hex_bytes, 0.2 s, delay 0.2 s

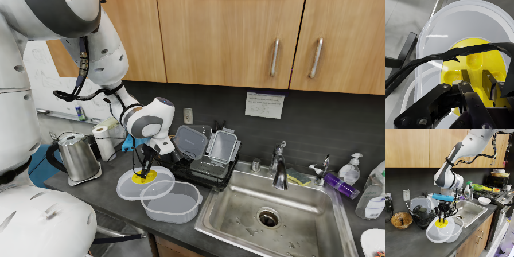R -238 534 612, -38 92 -2, -3 1 100, 24. Camera 697, -3 47 88, 100 6 0

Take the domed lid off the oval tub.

8D989986C8357FE77DFFD
